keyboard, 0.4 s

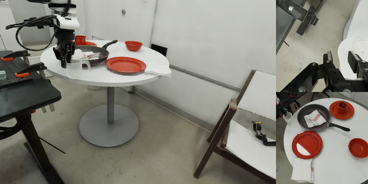R -299 258 596, -12 99 1, 12 1 99, 34. Camera 340, 6 53 85, 99 -11 0

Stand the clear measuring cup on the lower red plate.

> f1 x34
